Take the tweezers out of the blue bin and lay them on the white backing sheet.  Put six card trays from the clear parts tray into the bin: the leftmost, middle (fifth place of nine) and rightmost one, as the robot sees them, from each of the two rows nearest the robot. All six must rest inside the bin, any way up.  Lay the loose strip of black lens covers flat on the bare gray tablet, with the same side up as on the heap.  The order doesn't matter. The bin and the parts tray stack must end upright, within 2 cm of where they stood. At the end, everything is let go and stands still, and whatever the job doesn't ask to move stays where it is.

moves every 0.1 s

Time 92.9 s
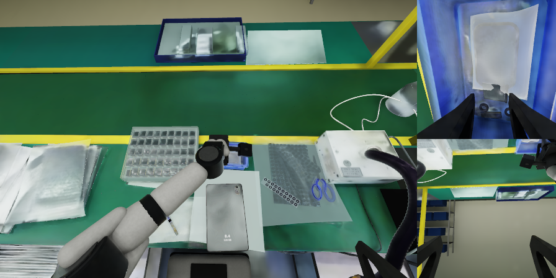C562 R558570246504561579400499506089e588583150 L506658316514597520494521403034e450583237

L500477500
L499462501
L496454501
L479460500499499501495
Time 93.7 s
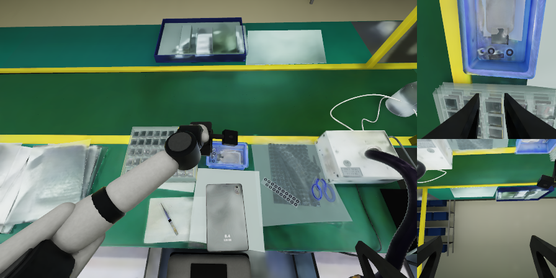C562 R558570246504561579400499506089e588583150 L490638316514597518495519402024e433575236

L464501494496499500500
L463502493496499500500
L462503493496499500500
L461502493495498500500
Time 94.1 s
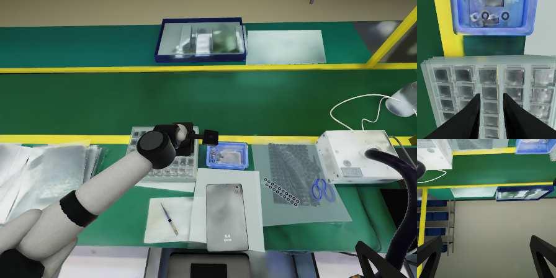C562 R558570246504561579400499506089e588583150 L476639315513598515496516401022e424573233

L462502493495499499500
L463502494496499499500
L462502493496499500500
L463502491496499500500
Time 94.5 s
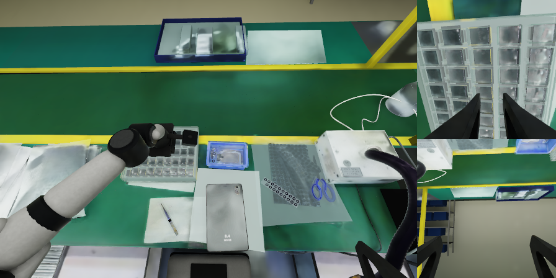C562 R558570246504561579400499506089e588583150 L462639314513598511497512401022e416571229

L464501492496499500500
L463502493496499499500
L462502493495499499500
L462503492495498500500
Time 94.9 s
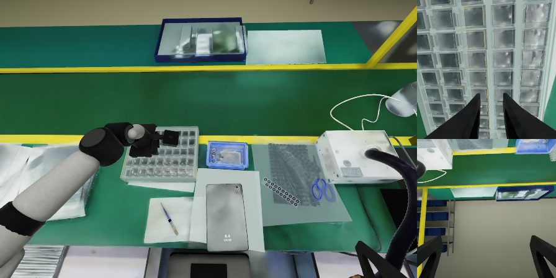C562 R558570246504561579400499506089e588583150 L448639312514599508497508400022e410569226

L460503492496498500500
L462502492496498499500
L461503493495498500500
L461503493495498500500
